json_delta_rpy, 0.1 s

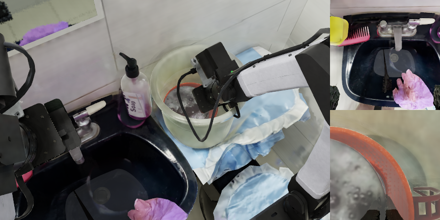R 356 -235 100, 45 -8 -89, -10 -99 4, 5. L 275 175 421, 46 1 -89, -1 -100 -2, 94. Camera 26 97 825, 42 -26 -87, -52 -85 0

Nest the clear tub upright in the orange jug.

{"right": {"position": {"x": 1.5, "y": -0.2, "z": 0.8}, "rotation": {"roll": 0.1, "pitch": -0.3, "yaw": -0.1}, "grip": 0.00}}
